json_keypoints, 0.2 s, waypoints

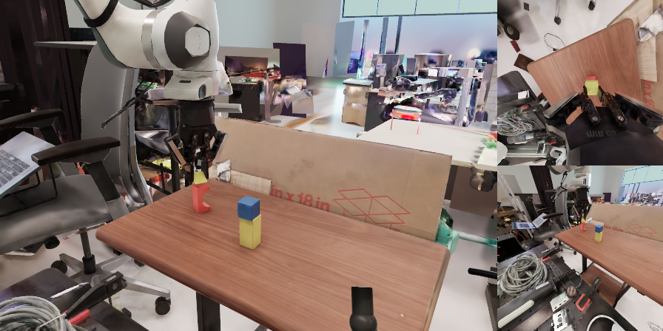R 594 201 87, -3 2 -100, 94 -35 -3, 29. Camera 91 -318 369, 75 57 -34, 61 -80 0
{"arm": {"points": [597.3, 198.5, 206.7, 570.7, 209.0, 87.6, 616.8, 192.0, 86.0]}}

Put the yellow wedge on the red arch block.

{"arm": {"points": [599.8, 198.7, 206.7, 589.8, 201.9, 86.8, 608.6, 194.6, 86.7]}}
